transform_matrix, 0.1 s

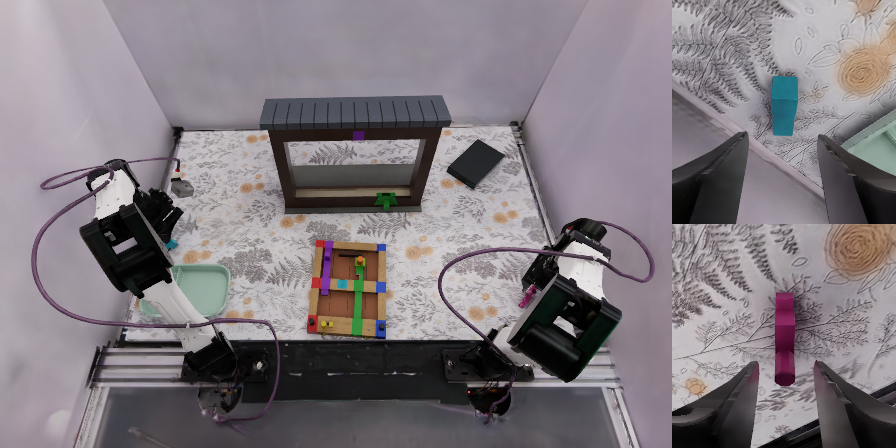R 167 -441 50, 19 -16 -97, -64 -77 0, 37. L 327 501 74, 19 -18 -97, -69 -72 -1, 47. Camera -179 23 949, 51 2 -86, 0 -100 -2
right matrix: 0.744 -0.641 0.190 0.167 -0.620 -0.767 -0.163 -0.441 0.250 0.003 -0.968 0.050; gripper: 0.037
left matrix: 0.697 -0.691 0.190 0.327 -0.669 -0.722 -0.175 0.501 0.258 -0.005 -0.966 0.074; gripper: 0.047

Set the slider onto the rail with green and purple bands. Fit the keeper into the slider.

right gripper: 0.038
left matrix: 0.693 -0.698 0.181 0.329 -0.673 -0.716 -0.185 0.499 0.258 0.007 -0.966 0.054
